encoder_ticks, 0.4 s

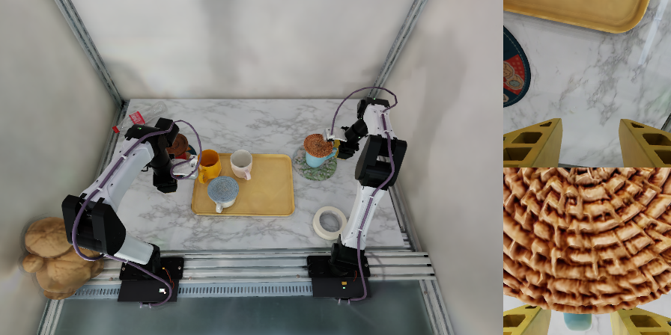R joints -13 127 111 -78 -18 -104, 412 -352 75, -1 33 -94, 100 -2 -1, 40. L joints -14 84 75 -80 -1 66, 238 243 155, 1 1 -100, -99 -16 -1, 37. Camera -189 -13 951, 52 -1 -85, -1 -100 0
1902,3497,3308,1155,1840,863,40,1889,3007,2905,1134,2037,2803,37

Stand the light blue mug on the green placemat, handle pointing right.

1835,3459,3365,1070,1832,792,62,1885,3007,2917,1121,2037,2816,37
